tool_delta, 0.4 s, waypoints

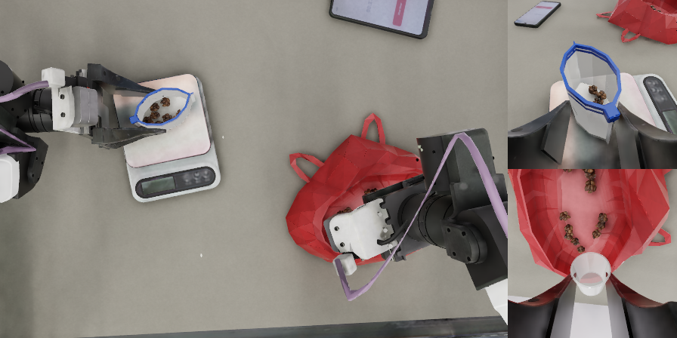R 271 611 -33, -8 100 1, -32 -3 95, 34. L -85 649 96, 100 3 4, 4 0 -100, 49. Camera 706, 9 100 2, 100 -9 0

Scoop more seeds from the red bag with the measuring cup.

R504492502504505501490 L500500500500500500495
